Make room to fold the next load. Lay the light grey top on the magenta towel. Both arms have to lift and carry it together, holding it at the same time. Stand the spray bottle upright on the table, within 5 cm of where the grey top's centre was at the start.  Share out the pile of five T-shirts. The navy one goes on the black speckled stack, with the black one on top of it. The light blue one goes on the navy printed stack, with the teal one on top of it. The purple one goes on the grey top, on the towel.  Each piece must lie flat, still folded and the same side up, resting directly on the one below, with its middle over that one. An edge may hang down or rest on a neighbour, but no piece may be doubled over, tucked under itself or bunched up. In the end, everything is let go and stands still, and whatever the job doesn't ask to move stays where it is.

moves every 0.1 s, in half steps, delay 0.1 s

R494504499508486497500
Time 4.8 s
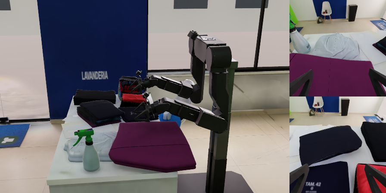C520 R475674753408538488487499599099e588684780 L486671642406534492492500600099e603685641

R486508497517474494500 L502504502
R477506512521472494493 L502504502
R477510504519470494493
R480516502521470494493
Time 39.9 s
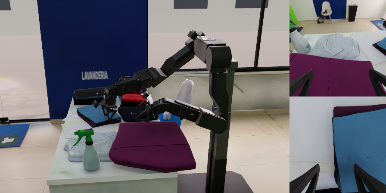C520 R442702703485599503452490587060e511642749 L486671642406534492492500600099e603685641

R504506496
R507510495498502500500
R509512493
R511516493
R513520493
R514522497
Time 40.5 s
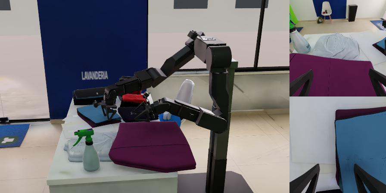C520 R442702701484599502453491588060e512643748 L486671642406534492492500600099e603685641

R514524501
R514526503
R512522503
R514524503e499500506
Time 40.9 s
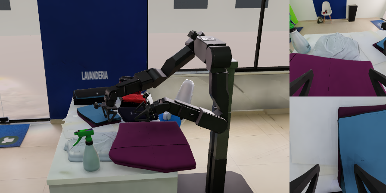C520 R443704701484599501453491588060e512643748 L486671642406534492492500600099e603685641

R512524503e499500508
R504516517506500503500
R500500500500500500500
R500500500
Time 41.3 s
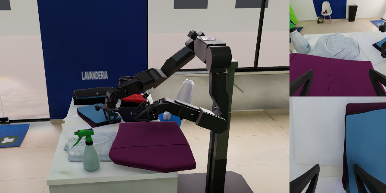C520 R445706699484599501452492587060e512643747 L486671642406534492492500600099e603685641

R500502504
R501504506
R501504506502502500460
R499504506502502500460
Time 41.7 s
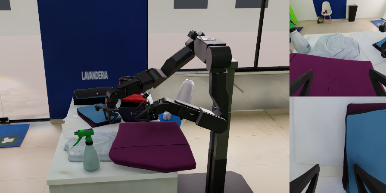C520 R445706699484599501452492587053e512643747 L486671642406534492492500600099e603685641

R500504504500500500460
R502504504500502500474
R502502504502502500491
R500502502500500500492
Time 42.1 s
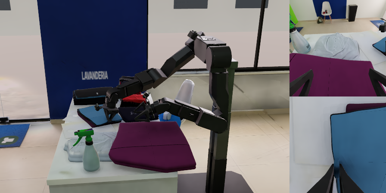C520 R444706699484599501452492587008e512643747 L486671642406534492492500600099e603685641

R500502500500500500492
R494464517506502503492
R485426531512500505492
R470390533512496515492
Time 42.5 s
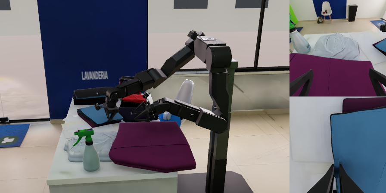C520 R445703701486599505453490588008e512643748 L486671642406534492492500600099e603685641

R466376539518498520492
R473364509514484522492
R486360484512472519492e442380550
R492406479506480515492e450392537
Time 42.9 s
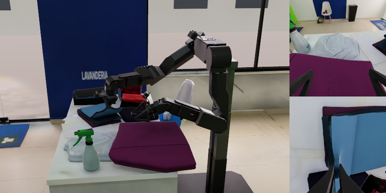C520 R443684706482597513451480585008e509638755 L486671642406534492492500600099e603685641

R478442514518486518492e474436521
R497486506502496504492
R506506501
hold
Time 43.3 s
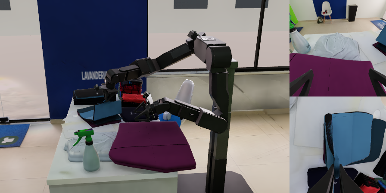C520 R441674705474595516447472580008e503626759 L486671642406534492492500600099e603685641

R498494502
R498494502
R498494502
R500496500
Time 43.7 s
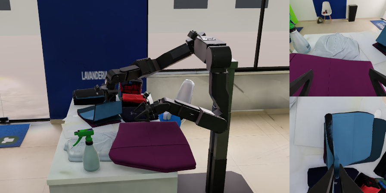C520 R442675705474595516447472580008e503627759 L486671642406534492492500600099e603685641

hold
hold
hold
hold
R520486516504486502492
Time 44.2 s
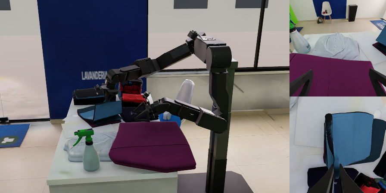C520 R442674705473595516446472579008e503627761 L486671642406534492492500600099e603685641

R541472530505472507492
R537472530505476509492
R538462522505474509492e495458564
R551456513503466508492e497452564
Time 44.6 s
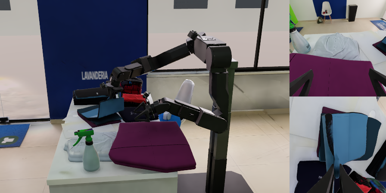C520 R448672712468593515438467571008e503624773 L486671642406534492492500600099e603685641

R538462518505472511492
R542468524503474506492
R552466522505468507492
R542466519503474506492e501444546
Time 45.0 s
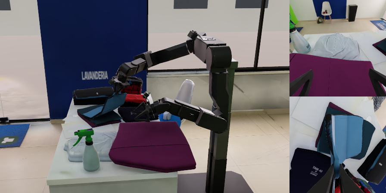C520 R456665716460591511427461556008e504617784 L486671642406534492492500600099e603685641

R540464522503476506492e501430546
R543456529509468511492
R542470521503476506492
R544474523503476506492e512450541
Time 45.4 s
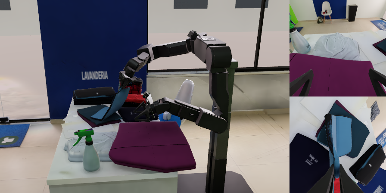C520 R464659722454589507420456540008e506608795 L486671642406534492492500600099e603685641

R552470526507468509492e515434546
R541468526507476507492
R544482525505476507492
R558490522505466509492
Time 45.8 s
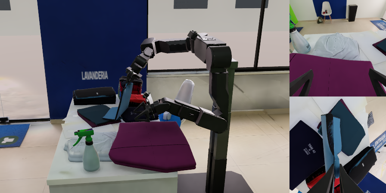C520 R472655727449586502417450524008e510599804 L486671642406534492492500600099e603685641

R569500529504470504492e527464547
R567512531502480498492e524470539
R560514520502484496492
R558526518500486496492
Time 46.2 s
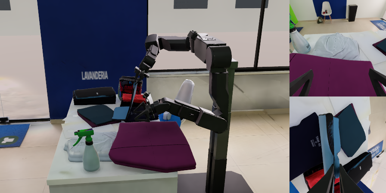C520 R484656732447585494415448507008e514596812 L486671642406534492492500600099e603685641

R561540516501486494492
R571554517501484490492
R547536513501490492492
R543534513503492494492
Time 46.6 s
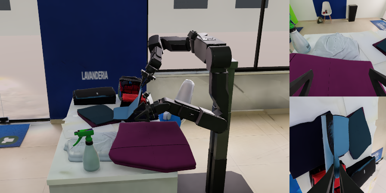C520 R495662735450586488414450499008e518598817 L486671642406534492492500600099e603685641

R549540511500488496492e509514511
R569556517501484490492e514522516
R549538515503490492492
R541538510501496492492
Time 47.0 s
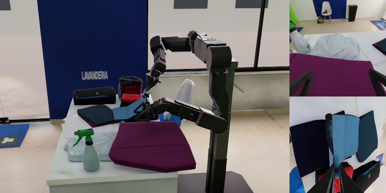C520 R504669738453587484413451492008e521602819 L486671642406534492492500600099e603685641

R544548507501496494492
R561566512503498488492
R543544509503498490492
R538540506501498492492
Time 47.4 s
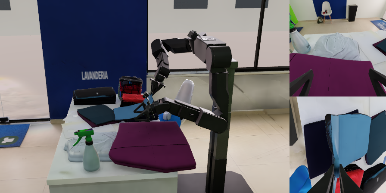C520 R512678739456588484412454489009e522608820 L486671642406534492492500600099e603685641

R538550506
R555570510503500488492
R539550508503500488492
R520542504503500494492e508534499
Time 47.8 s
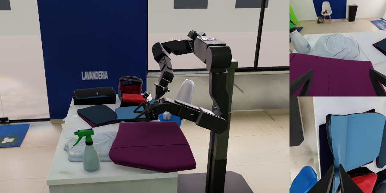C520 R520687740460590483410458489009e524615820 L486671642406534492492500600099e603685641

R518548504502502496492
R527558507503504490492
R512542505505502494492
R508536503
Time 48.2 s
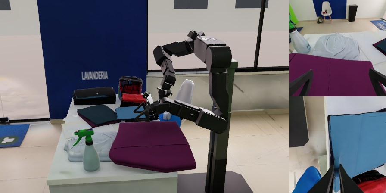C520 R525694741463591483408461489009e526620820 L486671642406534492492500600099e603685641

R508536501502500496492
R512536501503500492492
R506530503
R506528501e506522497
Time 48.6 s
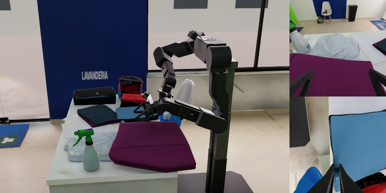C520 R526698741464592483408462489009e526623819 L486671642406534492492500600099e603685641

R508528501504500496492
R504524500502502496492
R498522498
R498520500
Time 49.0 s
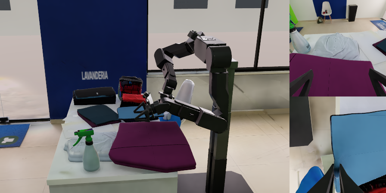C520 R529701742467593484407465488009e527625819 L486671642406534492492500600099e603685641

R498516498502500498522
R496512498502500498522
R496512498502500500517
R494510497
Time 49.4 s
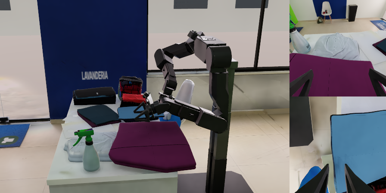C520 R529702742467593484407465488028e527626819 L486671642406534492492500600099e603685641

R496510498
R498508500
R500506500
hold
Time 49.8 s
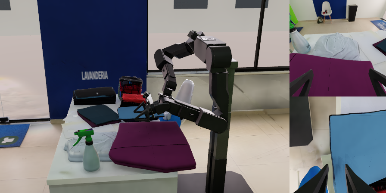C520 R528703742467593485407465488029e527626818 L486671642406534492492500600099e603685641

hold
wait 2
R488460497500500500506
R477422494500500500506
R444418474494514501507
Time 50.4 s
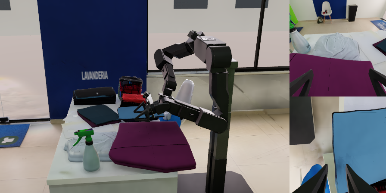C520 R528701742470594487406468488032e526625818 L486671642406534492492500600099e603685641

R433444467492528499500
R456478475494518499500
R452492475496516500500
R436494477500524496500
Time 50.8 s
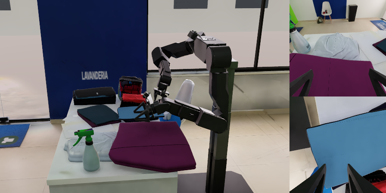C520 R520693737471595488404471502037e522621815 L486671642406534492492500600099e603685641

R425490468498522502500
R423486466498524502507
R428492474500528496507
R427490472498522500500
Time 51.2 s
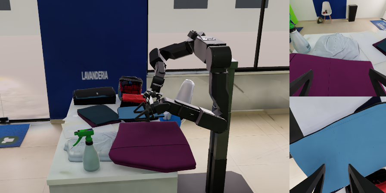C520 R509693732474596493405475519041e518622810 L486671642406534492492500600099e603685641

R425490472498524500505
R424492474498528498505
R429490470498524500500
R427488472498524500500
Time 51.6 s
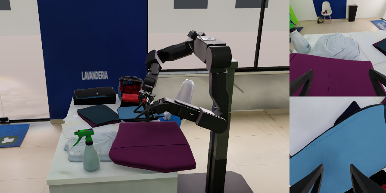C520 R496693726476597496409479535047e514624802 L486671642406534492492500600099e603685641

R424490474498528496500
R426488474498526498500e472482457
R427486472498524500508e471478453
R422486476500526500507
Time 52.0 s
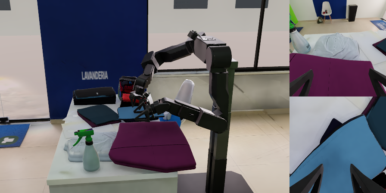C520 R484692720479598498416483551049e510624794 L486671642406534492492500600099e603685641

R432494477500526498500
R430494475500526496505
R426492474498528496505
R428486476498526500500e479476448
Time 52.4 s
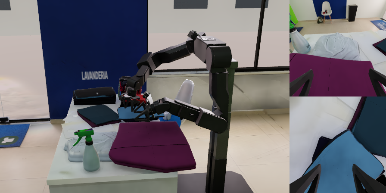C520 R473693714483599502425486565056e506623784 L486671642406534492492500600099e603685641

R430492479498528496500e480476444
R421496482500532498500
R445502486500524498500
R449512489500516498500
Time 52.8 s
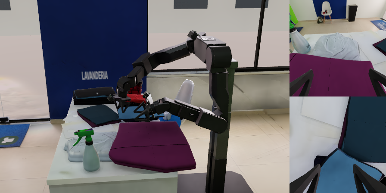C520 R461693709487599504438489578057e502621772 L486671642406534492492500600099e603685641

R445524490500512498500
R443524488500514500500
R464514496500510498500
R476518503500508498500
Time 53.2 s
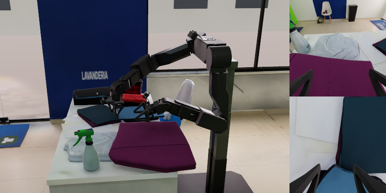C520 R452697706488599504443490581057e502622762 L486671642406534492492500600099e603685641

R475522505498508500500
R482522500498508498500
R486518499500506498500e499496470
R486512499e499494474
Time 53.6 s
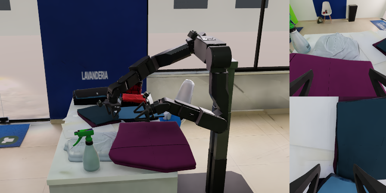C520 R448701706489599504446491584057e502623757 L486671642406534492492500600099e603685641

R483508504504502500500
R481504504
R484504500500504502500
R486504501500504500500
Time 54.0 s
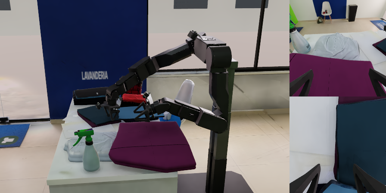C520 R446704705490599504447491584057e502623752 L486671642406534492492500600099e603685641

R490500499
R492498499
R496496502
R496496502
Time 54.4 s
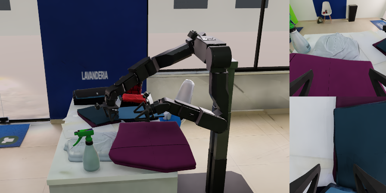C520 R445705705490599505448491585057e502623749 L486671642406534492492500600099e603685641

R498496500
R496496500
R496496500
R498496502
hold
R502504496498502502500
R505508492
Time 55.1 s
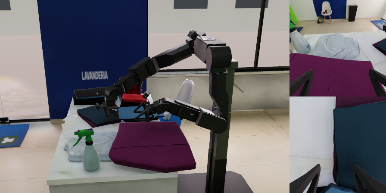C520 R445705705490599505449491585057e503623749 L486671642406534492492500600099e603685641

R509510491
R513514491
R515518490
R513518489500500500500
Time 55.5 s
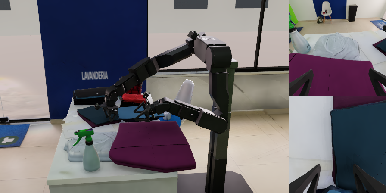C520 R445706705489599504450491586057e503624749 L486671642406534492492500600099e603685641

R513516489
R513516491
R513516493
R513516493
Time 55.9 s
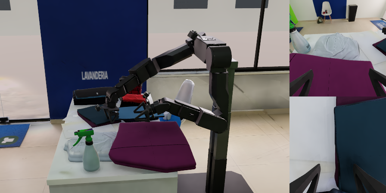C520 R446708705489599504451491587057e503625749 L486671642406534492492500600099e603685641

R513518493
R513518493
R517522494
R521528494
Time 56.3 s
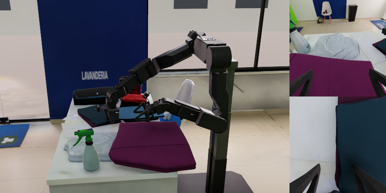C520 R446708704488599504451491587057e503625749 L486671642406534492492500600099e603685641

R500500500500500500500
R500500500
hold
hold
